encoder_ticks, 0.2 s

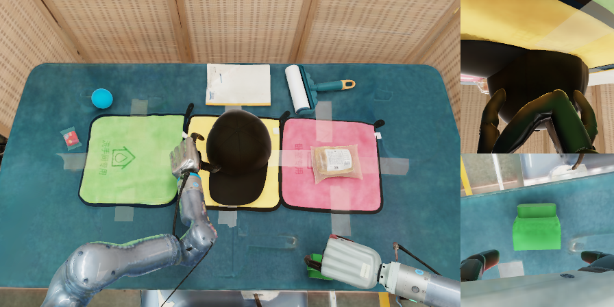R joints 58 -76 -58 -79 -99 97 -24, 265 -260 102, 0 0 -100, 14 99 0, 87, tips -17 82 130, -25 154 137, -35 86 99, -47 84 79, -64 80 73. L joints -85 -118 -21 -47 -17 67 17, 539 39 61, 44 -77 -47, 87 50 -1, 88, tips 35 79 127, 49 153 130, 46 83 83, 57 81 65, 70 83 52. Camera 219 -32 851, 38 2 -93, 3 -100 -1
2712,1184,1388,1147,922,3151,1774,87,-17,82,130,-25,154,137,-35,86,99,-47,84,79,-64,80,73,1080,707,1806,1512,1857,2805,2238,88,35,79,127,49,153,130,46,83,83,57,81,65,70,83,52

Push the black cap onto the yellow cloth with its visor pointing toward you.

2714,1184,1388,1147,923,3151,1776,95,-17,83,130,-25,153,137,-35,86,99,-47,84,79,-64,80,73,1104,753,1817,1412,1865,2859,2221,95,35,79,127,49,153,130,46,83,83,57,81,65,70,83,52
